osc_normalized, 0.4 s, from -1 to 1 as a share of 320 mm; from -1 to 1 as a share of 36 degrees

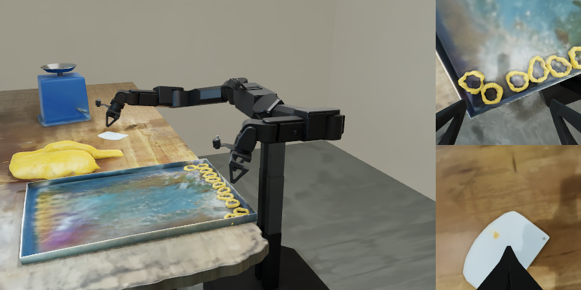R 764 -397 60, 46 -6 -89, -16 -99 -2, 0. L 418 558 133, 29 -11 -95, -38 -93 0, 99. Base. Camera 896 1816 730, -30 -89 -34, -95 32 0

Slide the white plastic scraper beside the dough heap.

[0.016, -0.011, -0.031, 0.008, 0.027, -0.037, 1.00, 0.000, 0.000, 0.000, 0.000, 0.000, 0.000, -0.98, 0.000, 0.000, 0.000]
